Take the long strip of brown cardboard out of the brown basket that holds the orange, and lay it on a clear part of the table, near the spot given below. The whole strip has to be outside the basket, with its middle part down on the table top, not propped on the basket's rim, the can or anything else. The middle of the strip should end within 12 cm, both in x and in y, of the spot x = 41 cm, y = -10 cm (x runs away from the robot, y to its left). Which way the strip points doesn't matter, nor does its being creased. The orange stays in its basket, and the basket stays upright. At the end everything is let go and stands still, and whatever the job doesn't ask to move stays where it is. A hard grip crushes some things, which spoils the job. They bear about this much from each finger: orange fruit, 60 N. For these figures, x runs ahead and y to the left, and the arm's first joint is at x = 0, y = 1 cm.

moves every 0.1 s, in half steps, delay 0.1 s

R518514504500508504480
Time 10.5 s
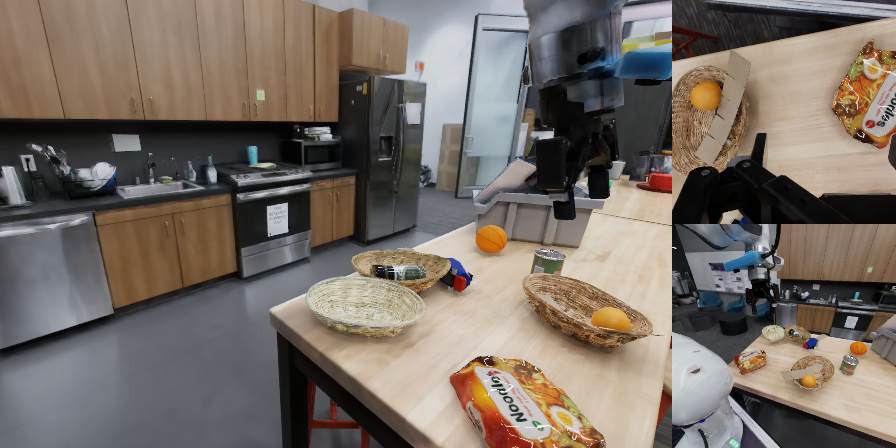C518 R581532351525596492417517447088e632465258

R538526506503516510480
R560542510504524516483
R575552511509530520493
R573552507509530520500
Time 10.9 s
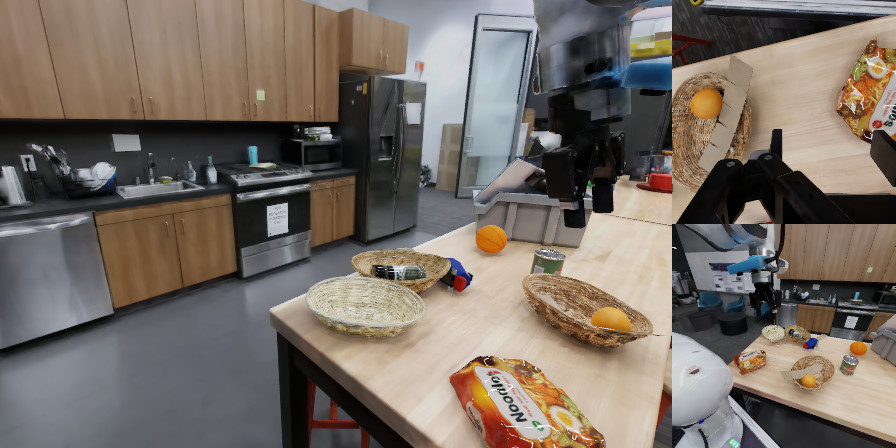C518 R586535352521597490413514452068e632466257

R574554504512532521500
R574554504513532523500
R568550503512530521500
R571552504512532521500
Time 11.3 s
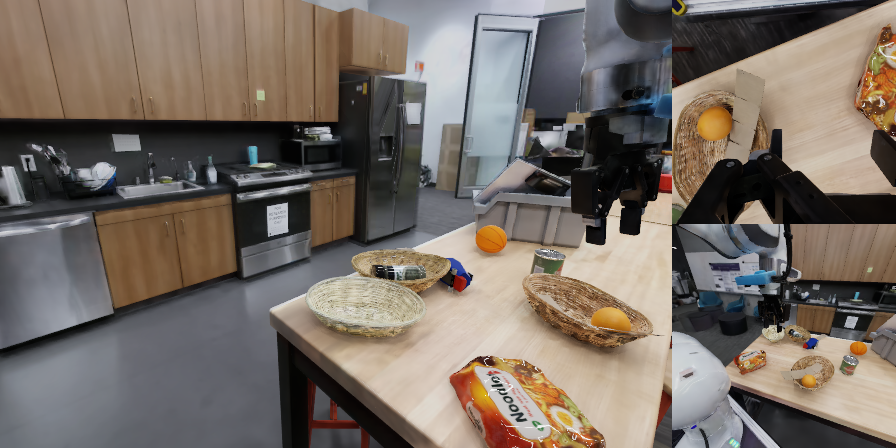C518 R597543354511599490406507466068e634470250

R572554505512532521500
R568552507513530518500
R571554508513530518500
R572554510513528518500
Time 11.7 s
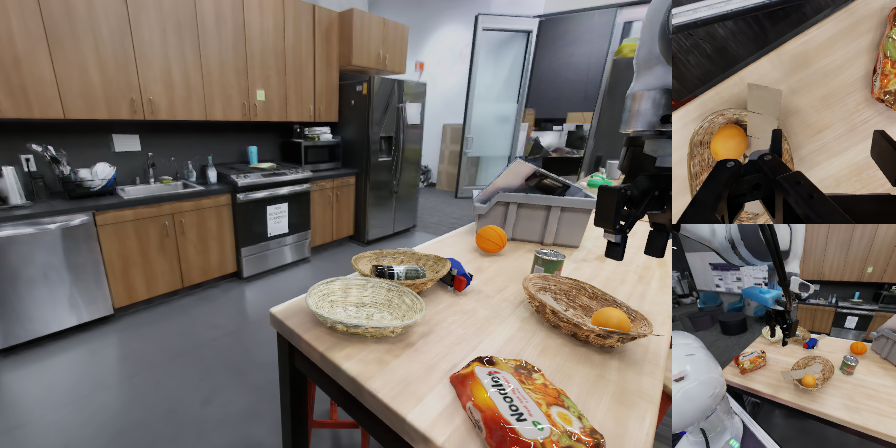C518 R607550355499600492402497482068e634474244

R569552509512526516500
R551538506510516510500
R537538504508510507500
R525538504509506504500
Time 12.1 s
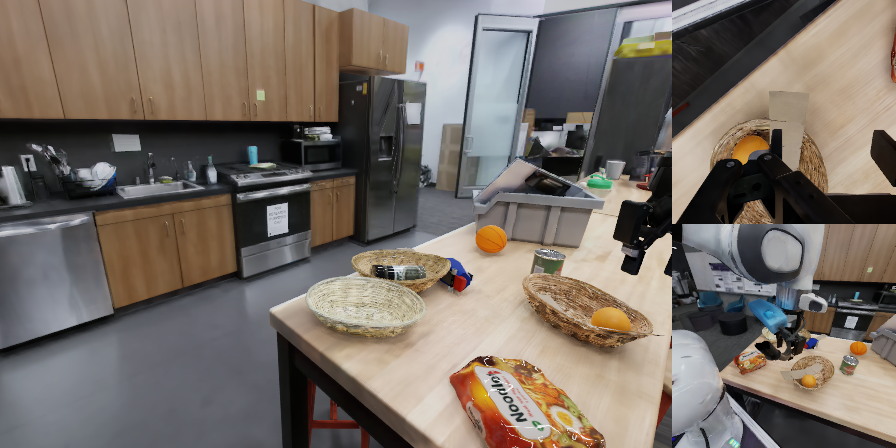C518 R615557356490599495401490495068e632477241

R523540503508506502500
R520540503506504503500
R520534503505504502500
R518528504505502502500
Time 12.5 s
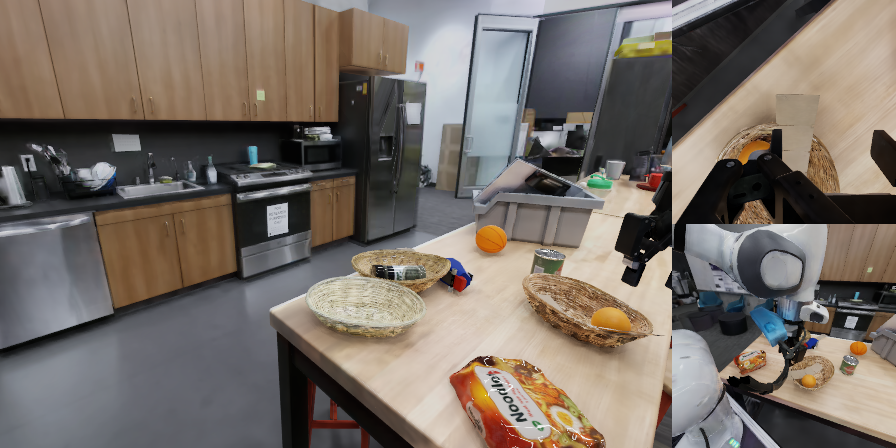C518 R617562357487599497401487499068e632477240

R518526504
R519524505504502500500
R519524505
R519522505504502500500
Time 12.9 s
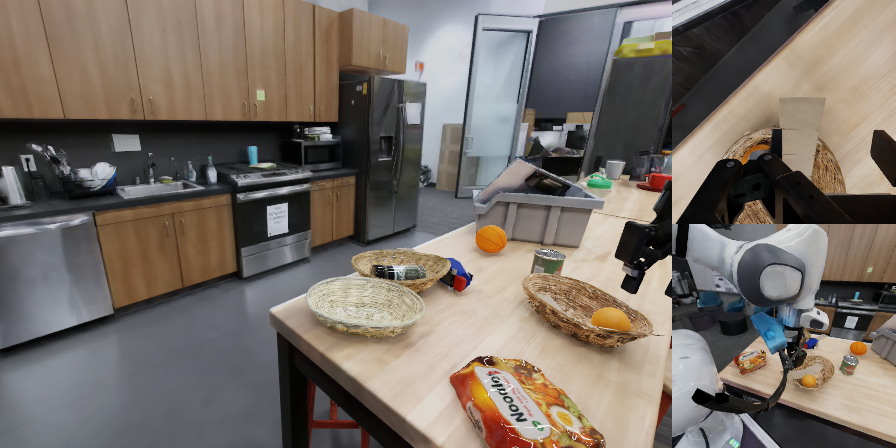C518 R618565357486599498401486500068e631477240

R518518504
R515512503
R515508503
R514506504
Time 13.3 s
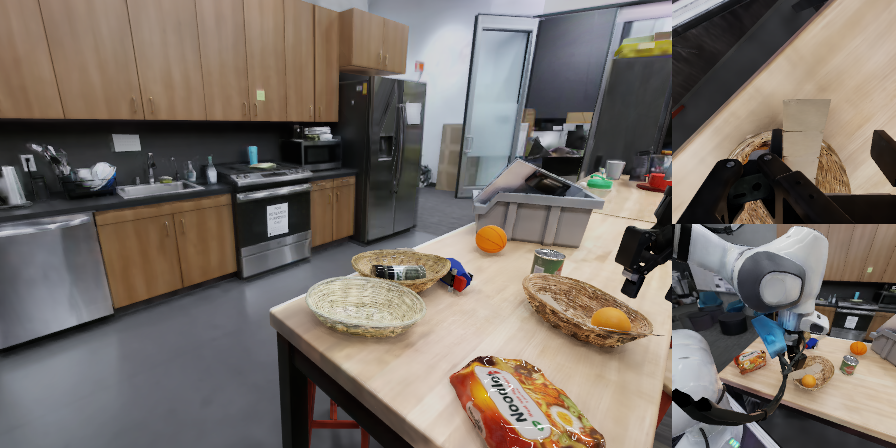C518 R618567357486599499401486502068e631477240

R514506504
R514506504
R513506502
R507504501
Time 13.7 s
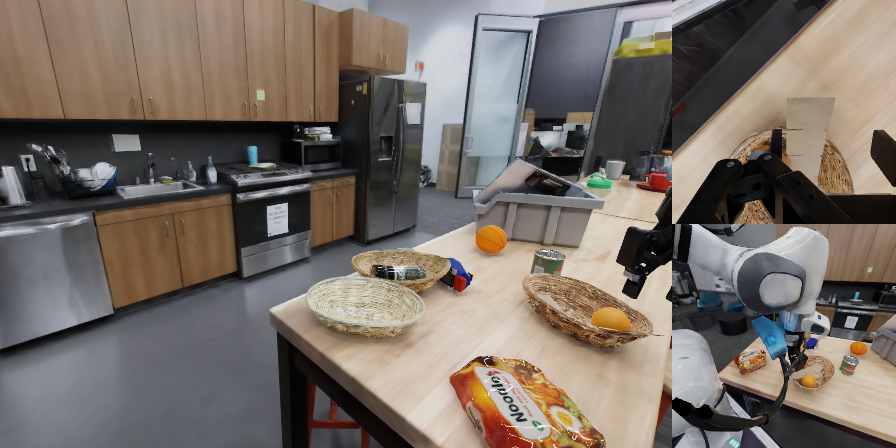C518 R620567357486599499401486501068e630477240

hold
hold
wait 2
R496526500
R493548499
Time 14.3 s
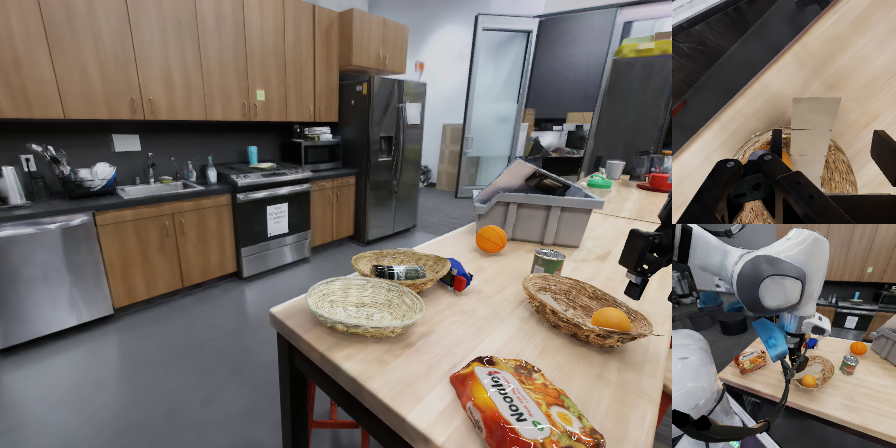C518 R620568357486599500401486501068e630477240

R492564498499500503500
R494552497
R496546497
R498538501
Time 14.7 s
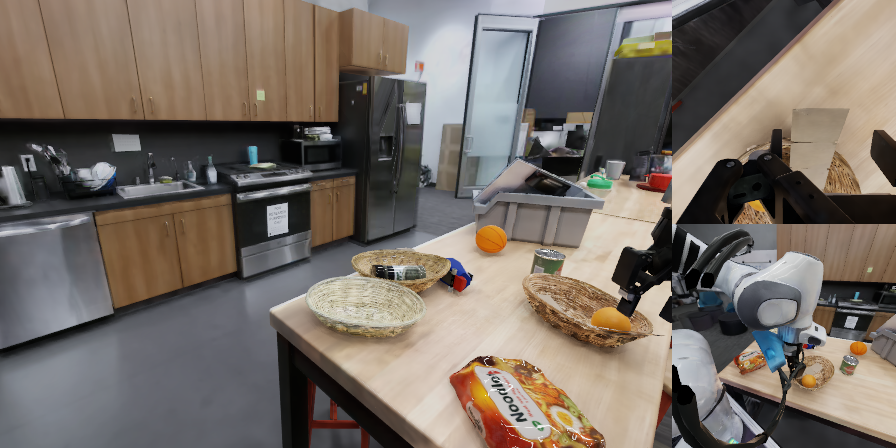C518 R619575357486599501401486501068e630476241

R498536501
R498532501
R498528501
R497526499
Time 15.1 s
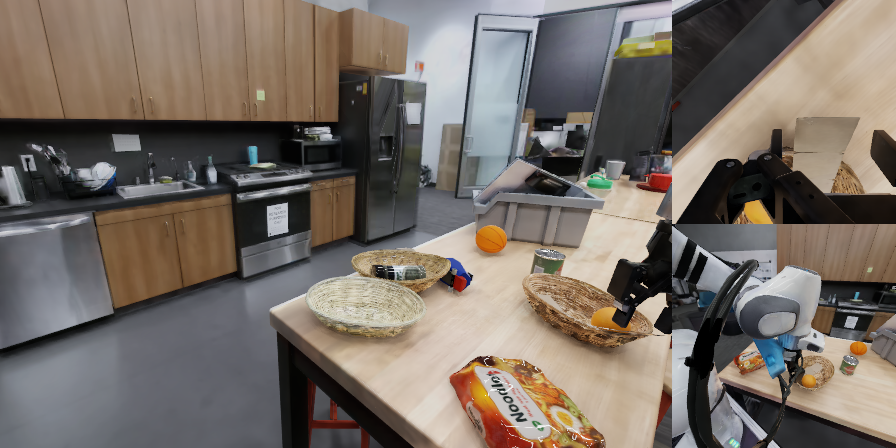C518 R619580357485599501401485501068e631474244

R493526499
R487526498e651542516
R483524498e663558512
R476514498498502505500
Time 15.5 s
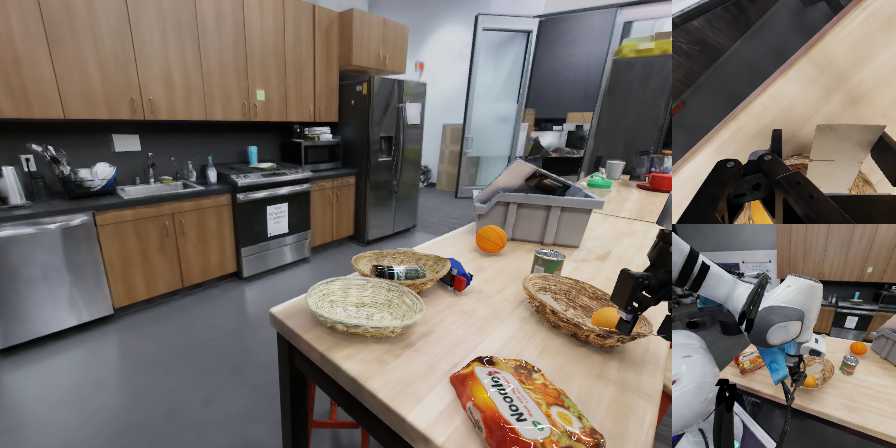C518 R621584357487599500401487499068e639474247

R476502498498504505500
R485494494497504504500
R495494491496506500500
R499498489495506498500
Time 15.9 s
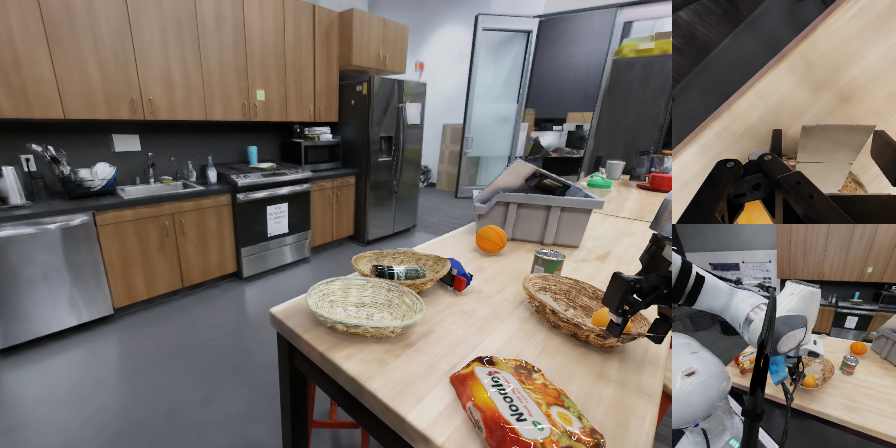C518 R619585358484599502401484498068e653479248

R499498489495506498500
R498498492
R496498497
R496496500e501498502
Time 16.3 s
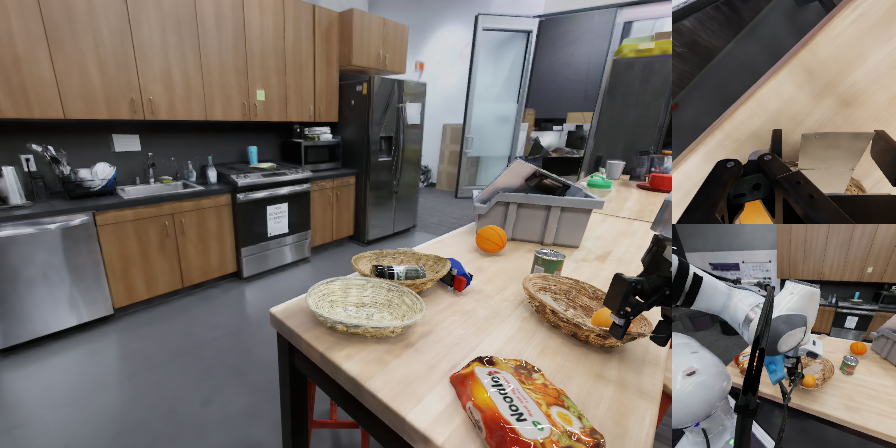C518 R619585357485599500401485500068e654480247

R499496503e494494501
R502498503e489492501
R504498503
R504498503
R504498503
R504498503
R504498503
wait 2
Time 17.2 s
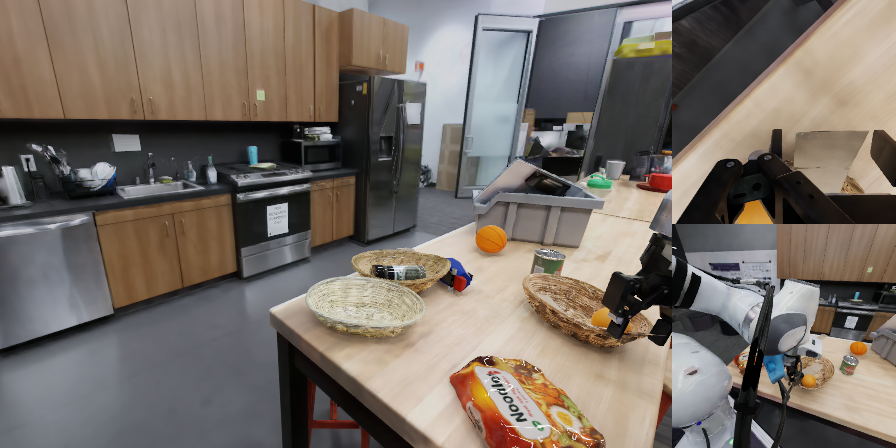C518 R618585357485599501401485501068e655481247

hold
hold
hold
hold
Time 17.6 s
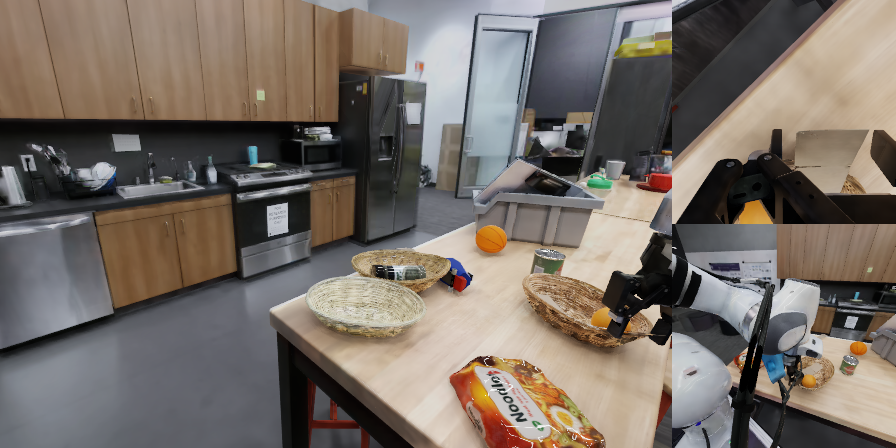C518 R618585357485599500401485501068e654481247

hold
hold
hold
hold
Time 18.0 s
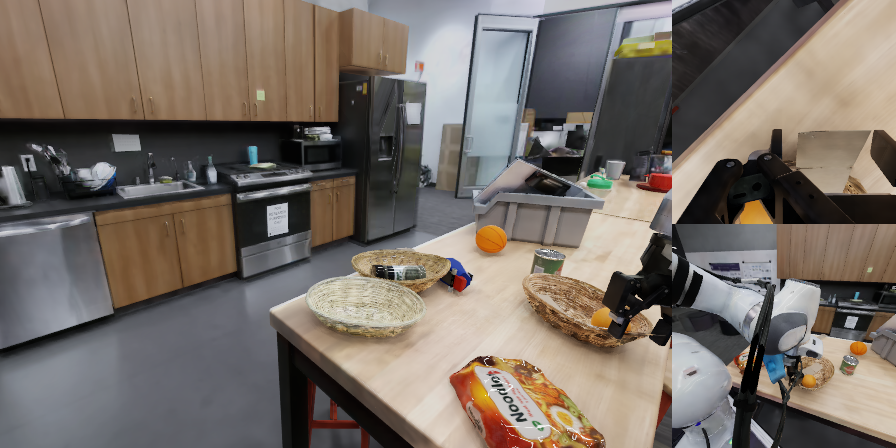C518 R618585357485599500401485501068e654481247

hold
R498500501500500500460
R498500501500500500460
R498500501500500500460
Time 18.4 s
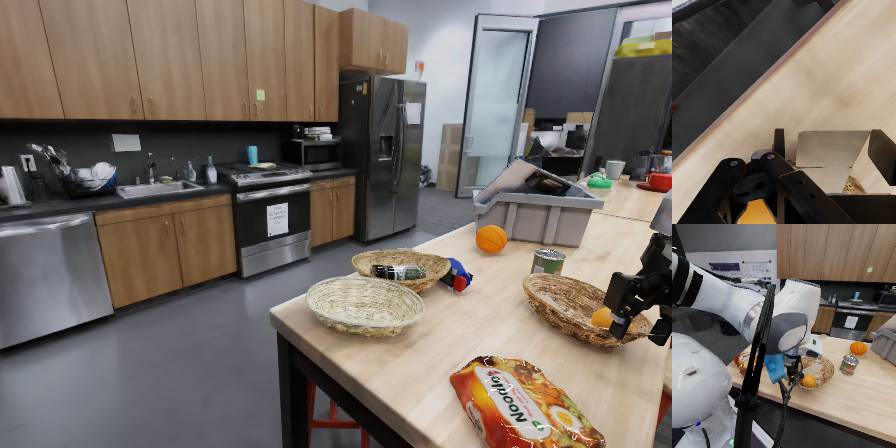C518 R618585357485599500401485501059e654480247

R500500500500500500460
R500500500500500500460
R500500500500500500460
R500500500500500500460
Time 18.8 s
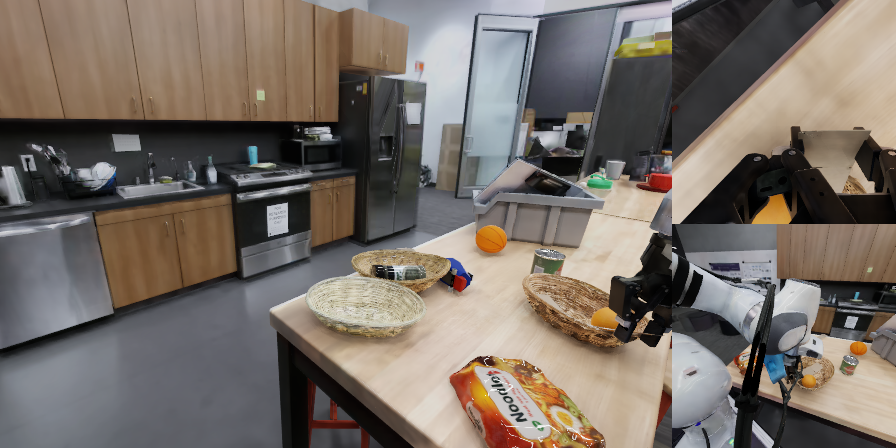C518 R618585357485599500401485501042e654480247

R500500500500500500460
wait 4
R500468500
R500436500
R497394502
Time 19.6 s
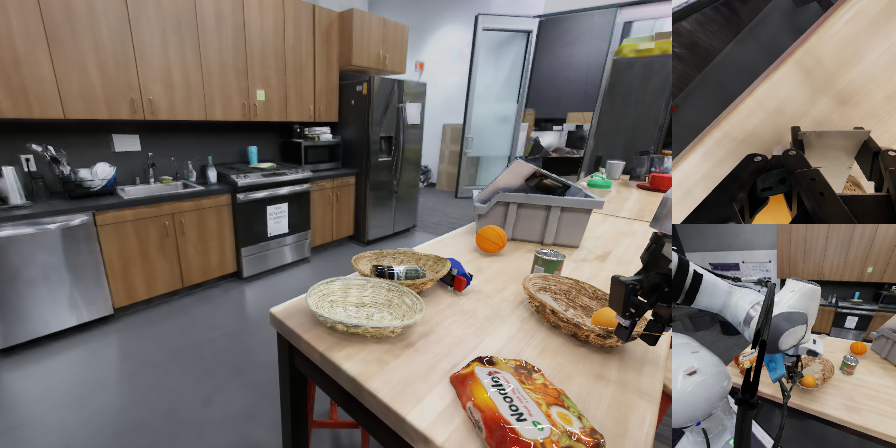C518 R618584357485599500401485501042e654481247

R492362502
R480346505
R470342508
R460344511
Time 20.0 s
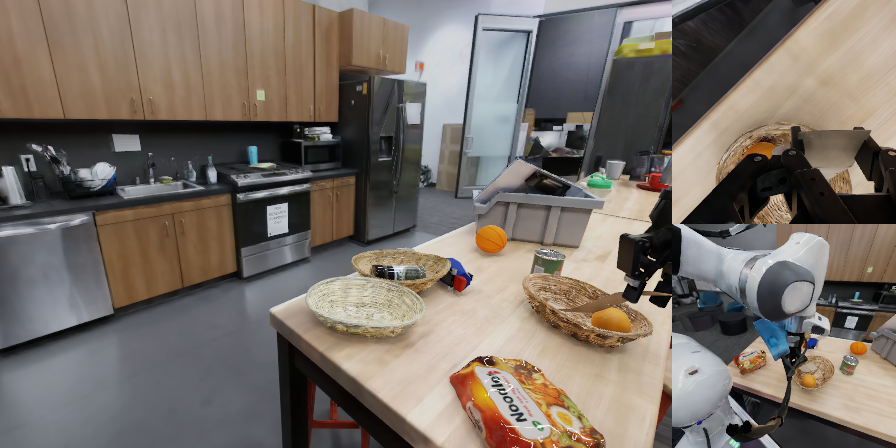C518 R618568359485599500401485501042e654484243

R458348515
R468394509
R483440503
R496478497495504498490
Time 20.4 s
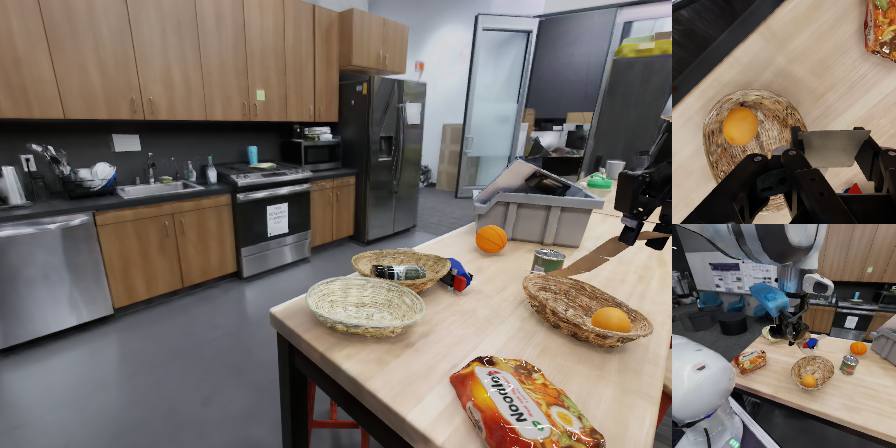C518 R612545361484599503401484498042e658485245

R502496495495504498490
R502500492495504498490
R502498495496504500490
hold
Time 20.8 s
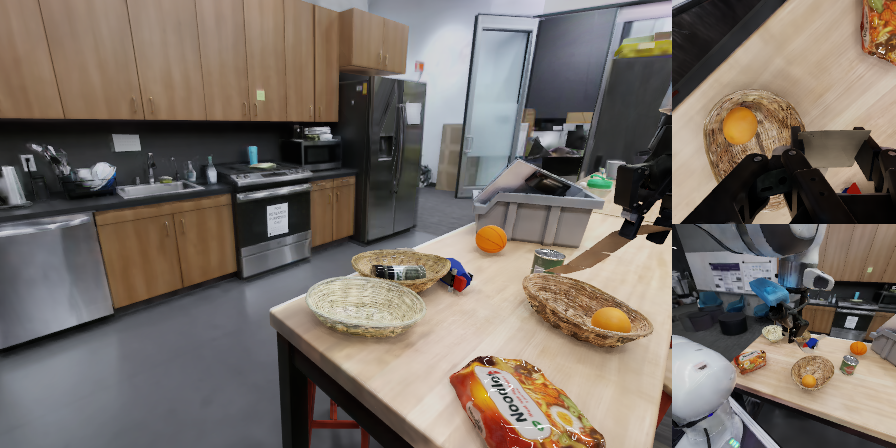C518 R612544361485599501401485499042e658484246

hold
hold
hold
hold
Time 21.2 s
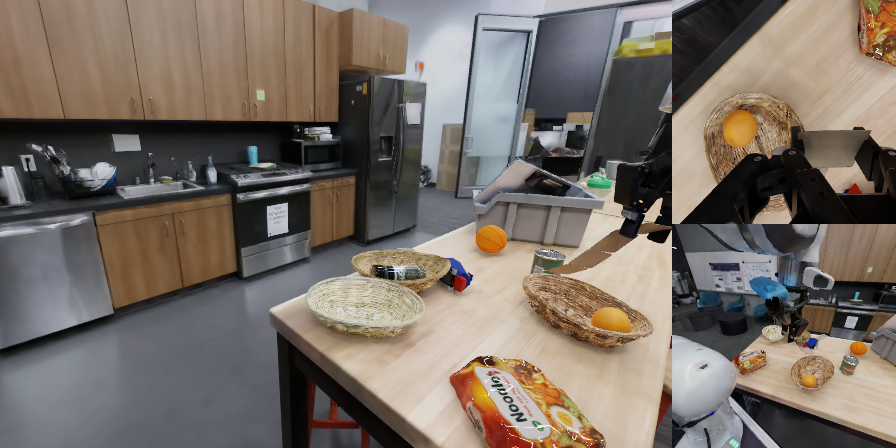C518 R612543361484599500401484500042e659484247

hold
hold
hold
R479502516502504495490
R457502529501506490490
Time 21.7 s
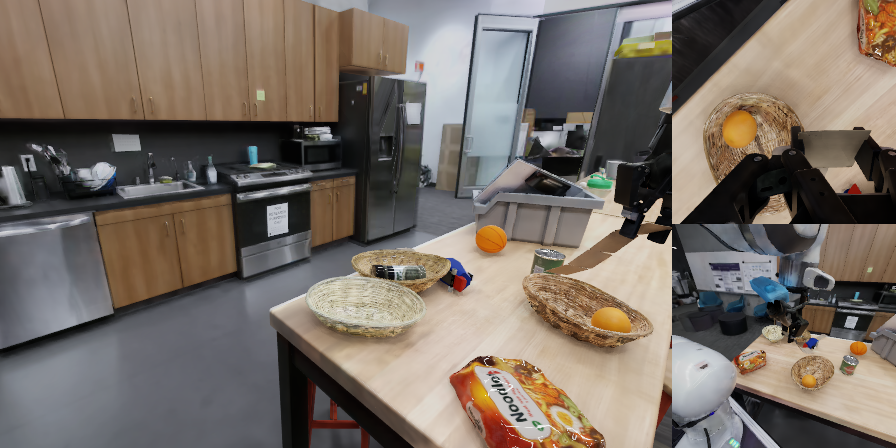C518 R612543361484599500401484501042e659484248

R433502544501510486490
R418502555499512482490
R412504561497514483490
R412520561497514483490
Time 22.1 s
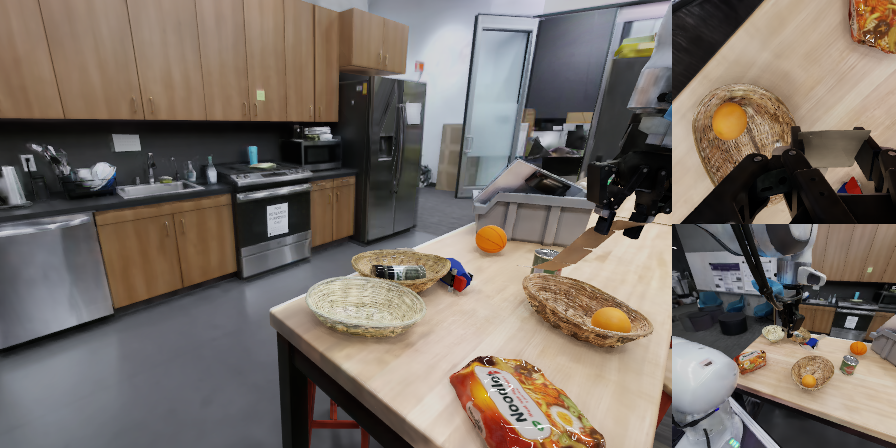C518 R604543365489599501401489505042e658478254

R416536559497514486490
R425548554498514488490
R443566541497510490490
R458582528499508494490
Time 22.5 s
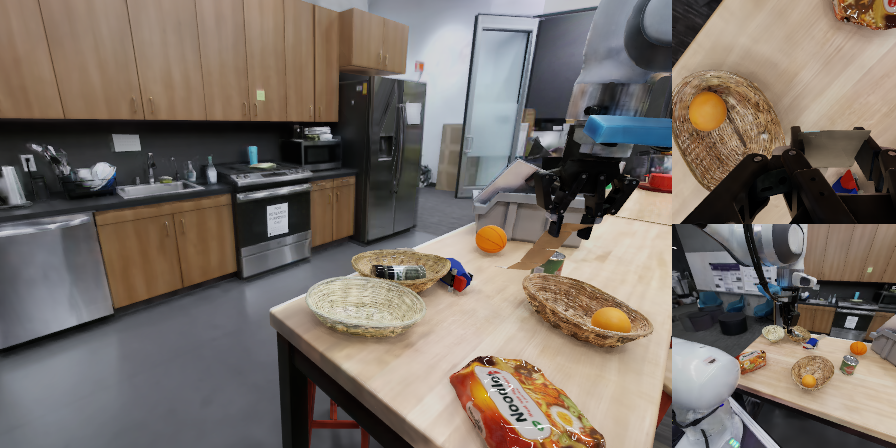C518 R592548373497600501401497511042e650468266

R470590519498506497490
R476598502
R481602486
R484604475
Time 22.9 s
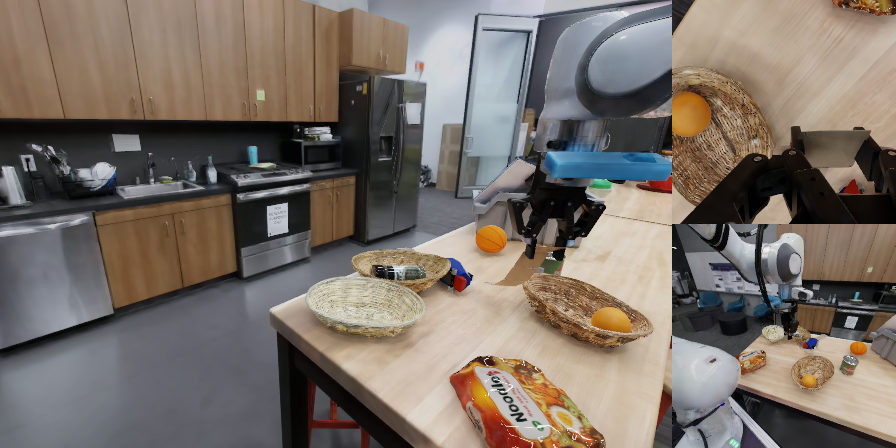C518 R588560376501600499401501513042e643463275

R486602462
R488598454
R489594449
R491594448e485496497
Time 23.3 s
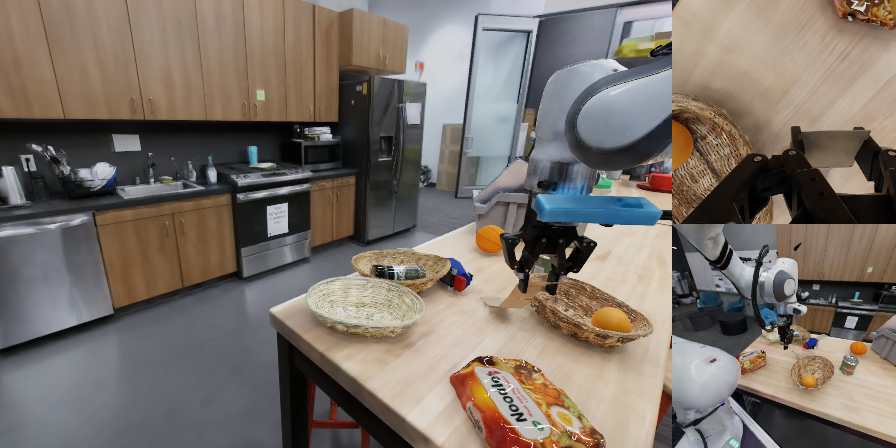C518 R586572372501600498401502514042e641461278

R493592451e480494502
R496584456
R500564468
R502556476
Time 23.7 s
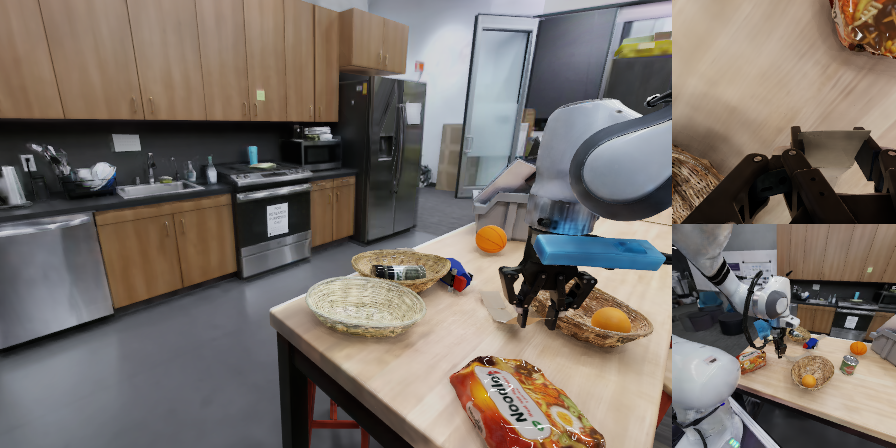C518 R584586365500600498401501513042e639460280

R502548483
R504546486
R504542486
R505536488
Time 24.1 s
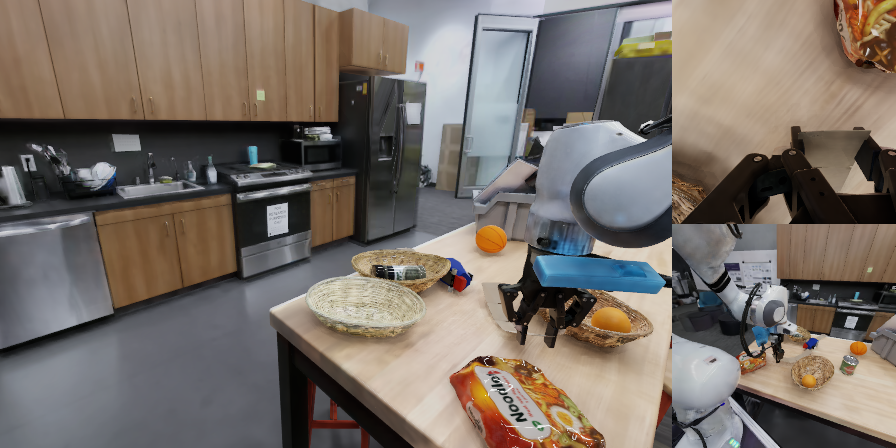C518 R584592363500600498401500513042e636459282

R505532488
R504530491
R503530489
R505530488
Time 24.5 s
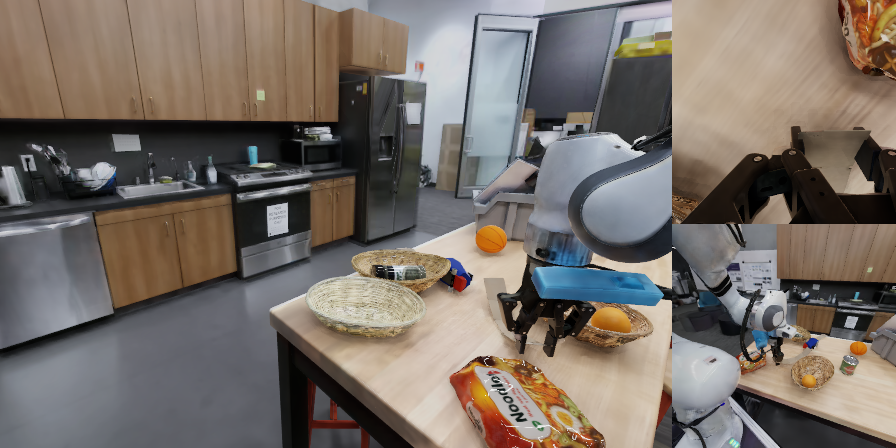C518 R584595362500600498401500513042e634459285

R505524488
R504518491
R502512492
R502508492
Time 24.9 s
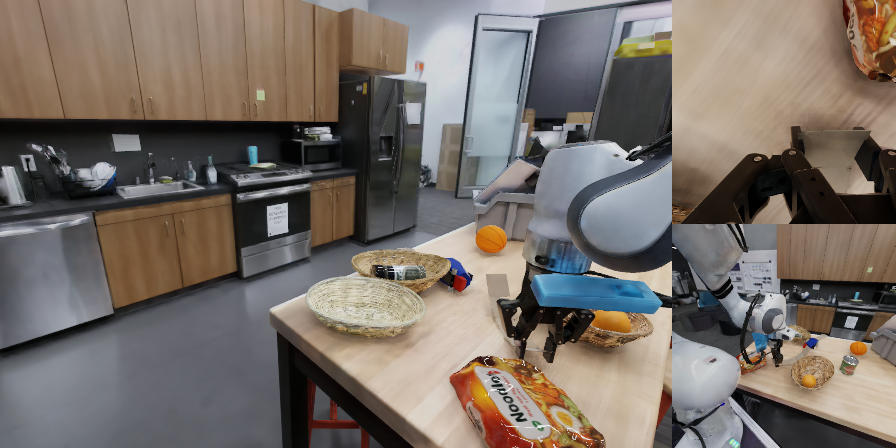C518 R584598362501600498401501513042e632458287

R502508492
R502508492
R505506493
R506504494
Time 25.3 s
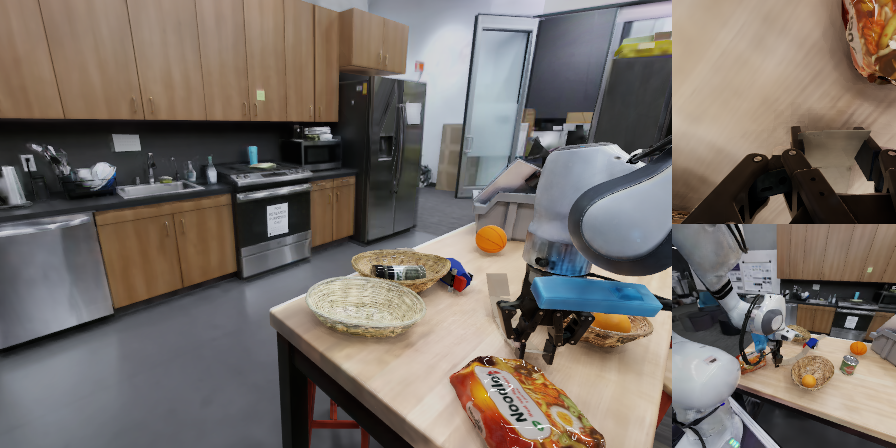C518 R584598361500600499401500514042e632458287

R506502499
R504498500
hold
hold
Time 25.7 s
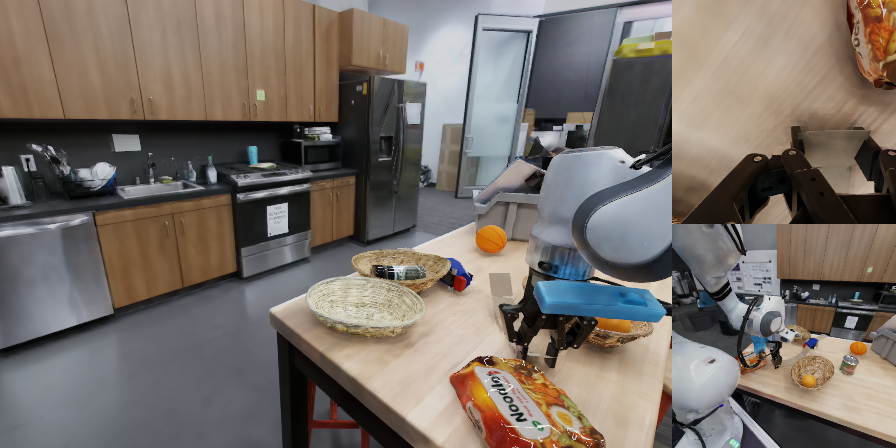C518 R585599361500600499401500514042e632458286

hold
hold
hold
hold
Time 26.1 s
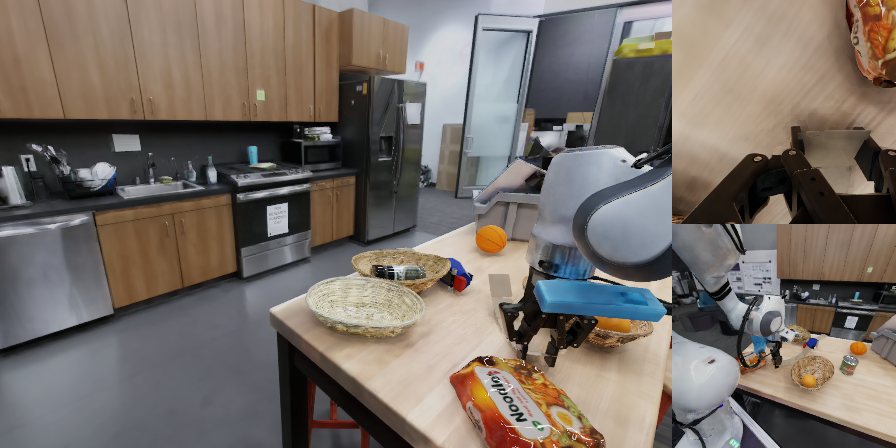C518 R584599361500600500401500515042e632458286

R502498499500500500540
R502498499499500498540
R502496499499500498540
R502496499499500498538
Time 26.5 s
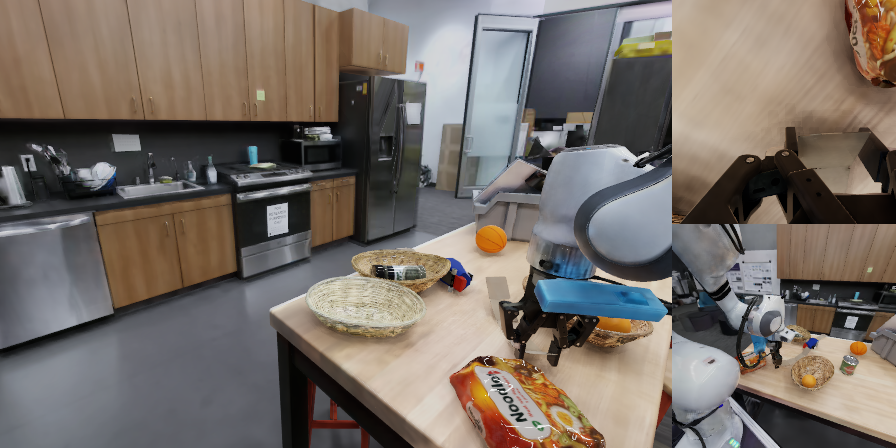C518 R584598361499600500401499515054e633458285

R501468497499500498529
R501442493499500498520
R500400491500502500510
R498366492
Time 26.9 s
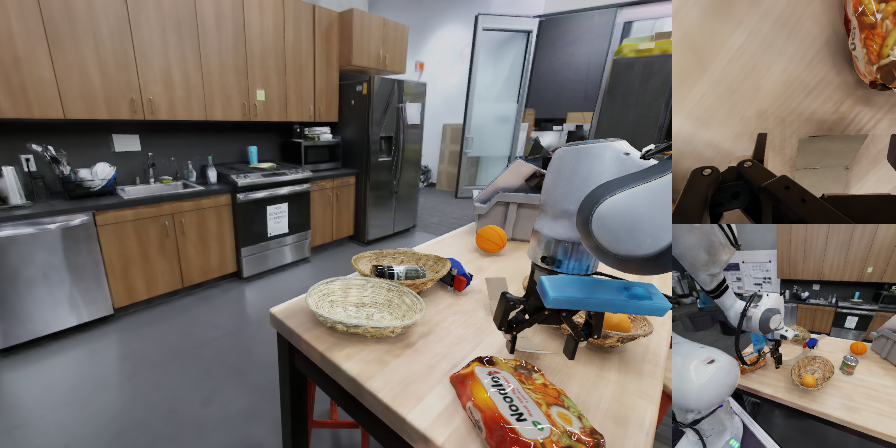C518 R585595360501600499401501514087e635460281

R497344490
R495336487
R492380486
R489428488
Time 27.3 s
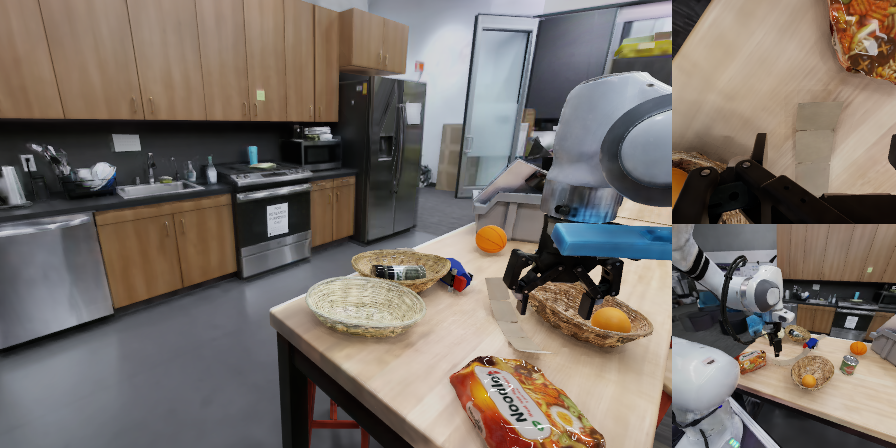C518 R585578359502600501401502514088e645465268

R488472491
R489492492494500501500
R487500493493500499500
R488500495493500499500
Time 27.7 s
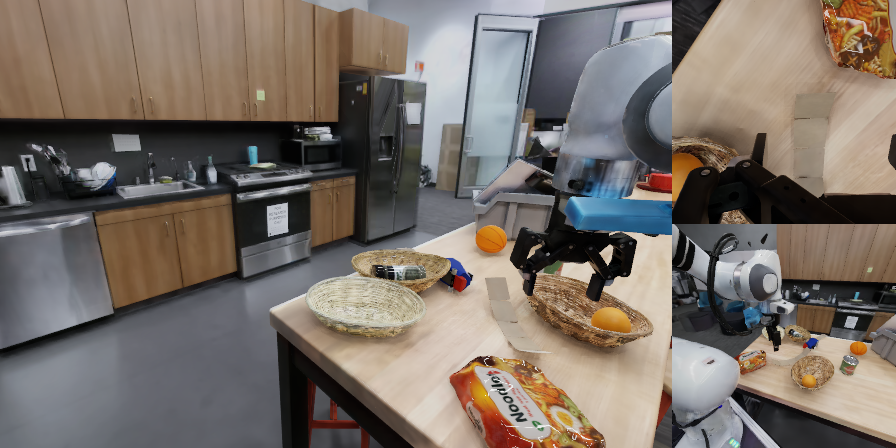C518 R586569358500600503401500514088e650470261

R487500498494500501500
R489498501
R492496502
R495496503
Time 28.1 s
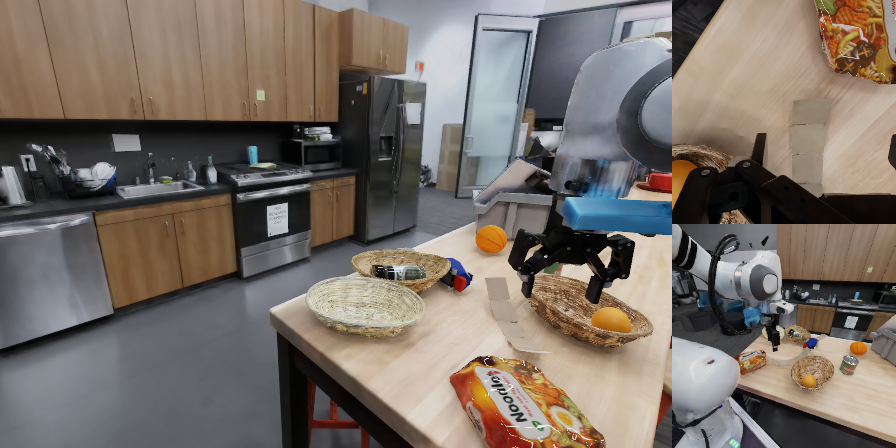C518 R585569358500600501401500515088e649469262

R497496502
hold
hold
hold
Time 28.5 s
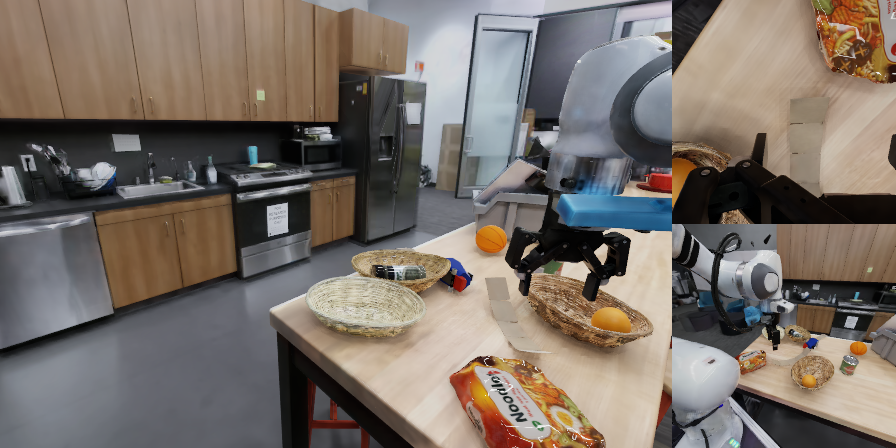C518 R584569358500600500401500515088e649468264

hold
hold
hold
hold
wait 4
